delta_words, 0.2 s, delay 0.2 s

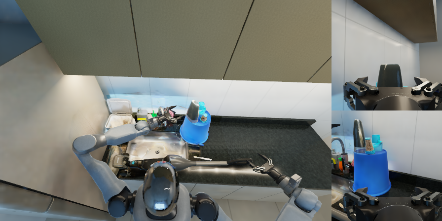R 584 861 363, -40 28 87, 90 -1 43, 103. L 109 715 643, 89 -14 43, 43 1 -90, 103. Camera 1277, 0 74 67, 100 -1 0

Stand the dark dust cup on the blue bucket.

L left 2 up 2 near 2 tipaway 0 open 1
